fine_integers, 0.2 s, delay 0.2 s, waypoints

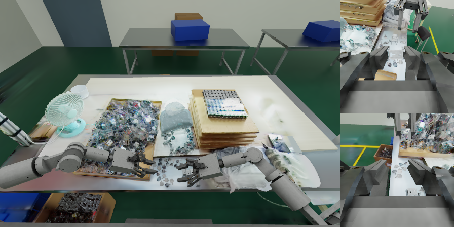R 409 -49 130, 0 84 -54, 100 2 2, 47. L 432 85 148, 8 -80 -59, -99 -15 7, 34. Base. Camera 105 2 851, 71 0 -71, 1 -100 1
40901,-4886,12965,-16010,-16434,-8906,4741,43219,8474,14788,18077,-14944,8423,3390,0,0,0

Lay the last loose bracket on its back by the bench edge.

40951,-3653,14402,-14518,-14942,-10285,4866,42377,6999,15980,16053,-14311,9835,2794,-83,3,0
